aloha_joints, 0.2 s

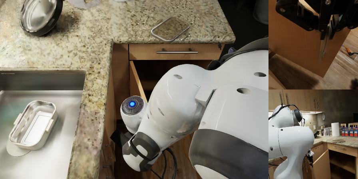R joints 64 54 -16 -115 8 165 95, 406 363 -233, 12 -15 -98, -74 -67 1, 12. Camera 2 424 624, 63 -2 -78, -3 -100 0
[1.118, 0.939, -0.287, -2.010, 0.140, 2.873, 1.666, 0.14]

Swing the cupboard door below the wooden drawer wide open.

[1.133, 0.947, -0.310, -2.005, 0.145, 2.869, 1.682, 0.00]
